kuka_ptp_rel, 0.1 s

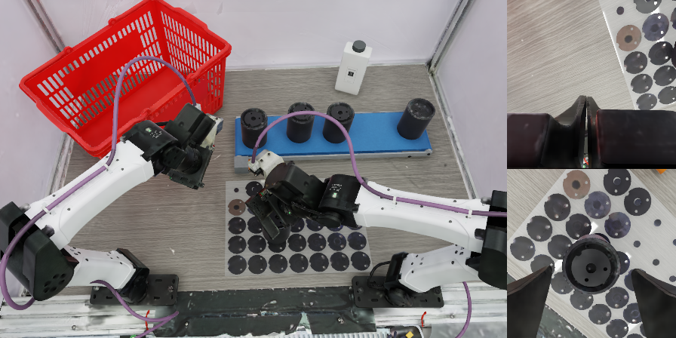R joints 66 74 52 -31 13 16, 155 -30 136, 45 44 -78, 71 -71 1, 87. L joints -38 73 65 -59 -8 -16, 211 156 169, 38 -14 -92, -35 -94 -1, 0. Camera -201 4 945, 50 3 -87, 1 -100 -2

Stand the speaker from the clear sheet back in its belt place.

R: PTP_REL {A1 -0.10, A2 0.27, A3 -1.37, A4 1.86, A5 -0.21, A6 0.04}
R: GRIP(87.1)
